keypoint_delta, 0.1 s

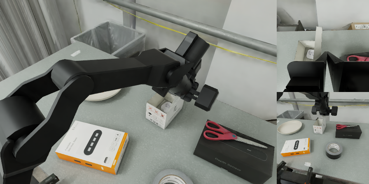R 148 407 423, 41 74 53, 79 -1 -61, 0. Camera 581, 0 70 72, 100 0 0

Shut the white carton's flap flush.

R489500510501500499501500499
